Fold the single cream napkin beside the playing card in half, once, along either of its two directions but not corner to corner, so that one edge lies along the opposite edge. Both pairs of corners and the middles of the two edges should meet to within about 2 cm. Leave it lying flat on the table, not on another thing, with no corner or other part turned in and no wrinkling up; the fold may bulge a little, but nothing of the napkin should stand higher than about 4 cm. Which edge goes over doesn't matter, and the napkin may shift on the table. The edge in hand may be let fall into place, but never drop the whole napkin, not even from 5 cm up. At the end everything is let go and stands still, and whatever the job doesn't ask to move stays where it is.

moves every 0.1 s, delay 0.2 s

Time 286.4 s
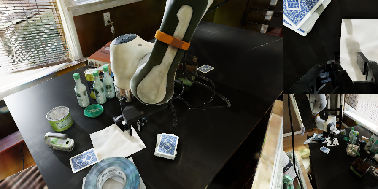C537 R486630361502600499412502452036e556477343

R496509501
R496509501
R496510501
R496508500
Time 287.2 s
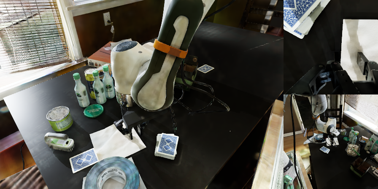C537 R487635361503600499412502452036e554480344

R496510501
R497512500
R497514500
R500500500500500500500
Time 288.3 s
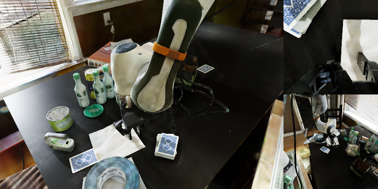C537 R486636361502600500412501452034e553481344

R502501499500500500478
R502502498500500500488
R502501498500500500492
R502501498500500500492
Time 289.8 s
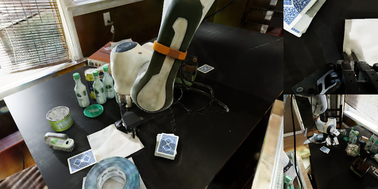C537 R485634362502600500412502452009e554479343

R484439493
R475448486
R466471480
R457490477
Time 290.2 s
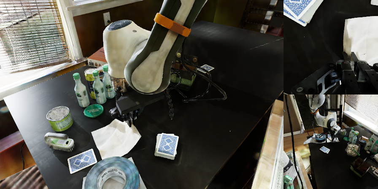C537 R483620362502600502412502452009e560472340

R454508476
R452520477497501499492
R452529480497501499492
R452532482
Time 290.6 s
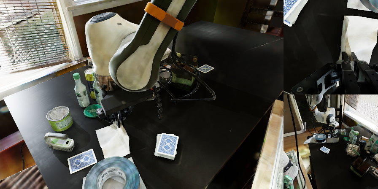C537 R475615356501600502413502451009e559472337

R457533486
R461531489
R469523494
R478520497
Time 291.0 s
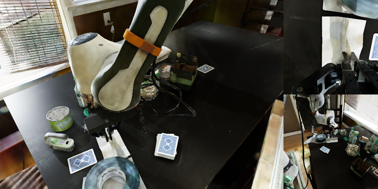C537 R463625349502600501413502451009e549482336

R485513500
R487504503
R488497503
R489493503
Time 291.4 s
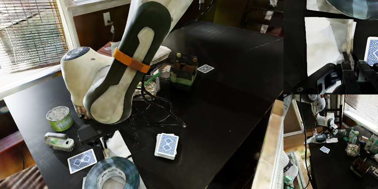C537 R459633347503600500413502451009e545489336

R490493502
R491493502
R493495501
R495497500
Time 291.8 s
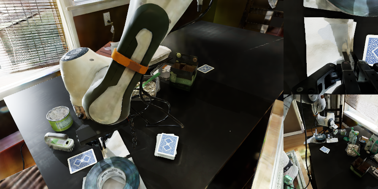C537 R458632347502600500413502452008e544490337

R498499500
hold
hold
hold
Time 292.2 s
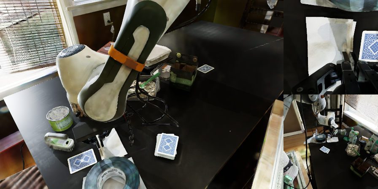C537 R456631348502600500412502452008e544490337

hold
hold
hold
hold
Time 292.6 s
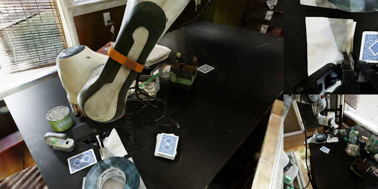C537 R456631348502600500412502453008e544490337

R500499500500500500528
R500500500500500500528
R500500500500500500526
R500500500500500500516
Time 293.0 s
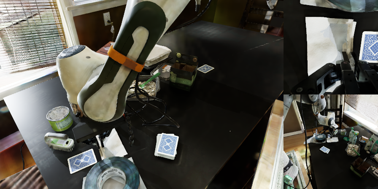C537 R456631348502600500412502452015e544490337

R500500500500500500507
hold
hold
hold
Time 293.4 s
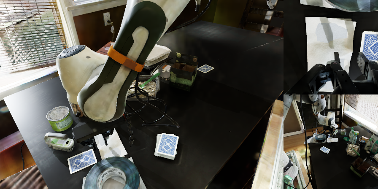C537 R456631348502600500412502452036e544490337

hold
hold
hold
hold
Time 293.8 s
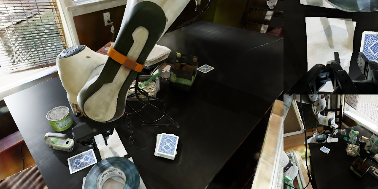C537 R456631348502600500412502452036e544490337

R500489500500500500512
R501478500500500500512
R505455502500500500535
R510434503500500500526
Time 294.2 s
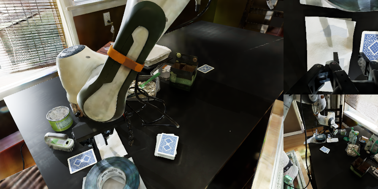C537 R456631348502600500412502452044e544489336

R517423505500500500539
R525420506500500500530
R528437505500500500521
R529455504500500499511
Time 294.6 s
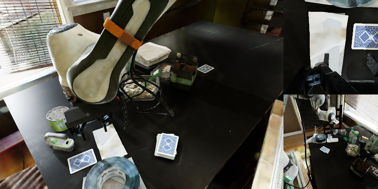C537 R454619349502600500412501452068e548483335

R524476501
R519490499
R514498498
R512499499
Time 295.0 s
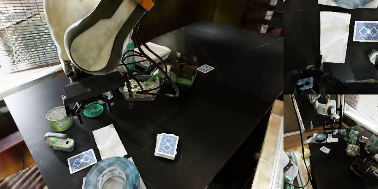C537 R458602351502600501412502452088e557473334

R510498499
R508497500
R505496500
R502496500
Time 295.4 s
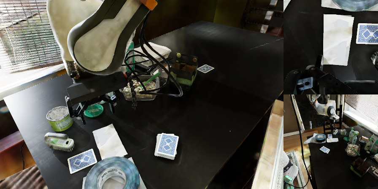C537 R461602351503600500412503452088e558472334

R500498500
hold
R498502500
R498502501
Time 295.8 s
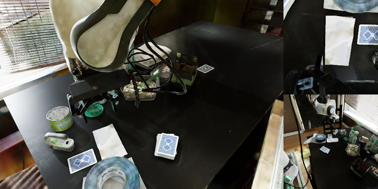C537 R462601351503600500412502452088e559471334

R497502501
R497502501
R497502501
R498502501
R498502501
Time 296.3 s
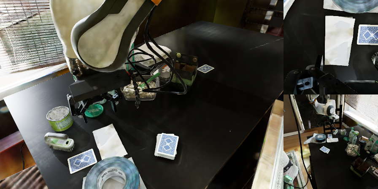C537 R462601350502600500412502452088e559471334

R499502501
R499502501
R499502501
R499502501
R499501501
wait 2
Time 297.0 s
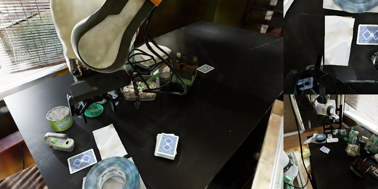C537 R462601350502600500412502452088e559471334

hold
hold
hold
hold
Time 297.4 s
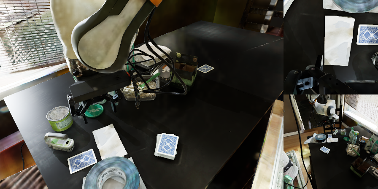C537 R462601350502600500412502452088e559471334

hold
hold
hold
hold
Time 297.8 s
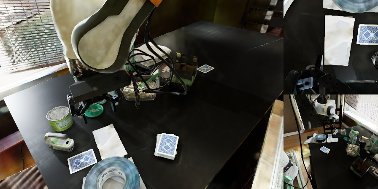C537 R462601351502600500412502452088e559471334

hold
hold
hold
hold
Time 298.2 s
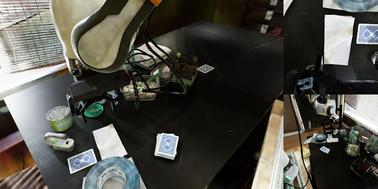C537 R462601351502600500412502452088e559471334

done
